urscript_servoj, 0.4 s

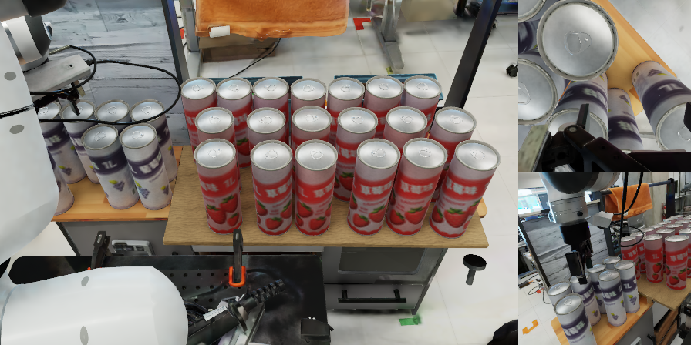R joints 17 32 10 -108 -9 141 -16, 578 283 256, 2 1 -100, -74 68 -1, 88. Camera -131 -209 908, 66 6 -75, 5 -100 -4
servoj([0.2922, 0.5518, 0.1720, -1.8784, -0.1555, 2.4576, -0.2707])
rq_move(1)

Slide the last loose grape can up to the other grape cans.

servoj([0.3773, 0.6455, 0.1681, -1.7795, -0.1592, 2.4194, -0.1637])
rq_move(0)
